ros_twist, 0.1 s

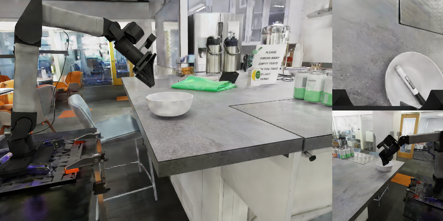R 444 86 104, 70 -18 -69, 0 -97 26, 42. Camera 264 -696 215, 28 92 -27, 95 -30 -4

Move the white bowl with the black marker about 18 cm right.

twist: {linear: {x: 0.000, y: 0.000, z: 0.000}, angular: {x: -0.01, y: 0.02, z: 0.00}}
gripper: {position: 0.043}
